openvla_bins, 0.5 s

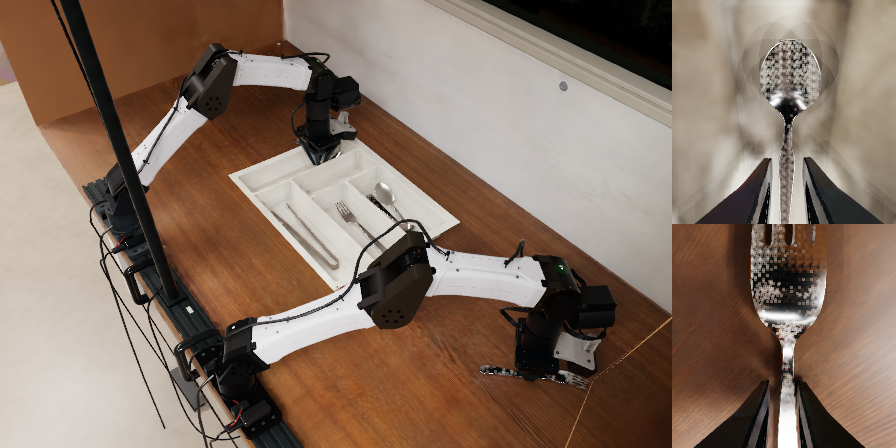R 346 264 1120, 5 71 70, -19 70 -69, 17. L -42 -150 1544, -1 73 68, 58 56 -59, 20. Camera 987, -1 -72 -70

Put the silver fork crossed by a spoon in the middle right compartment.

129 128 128 128 129 127 0 128 129 128 128 128 128 52
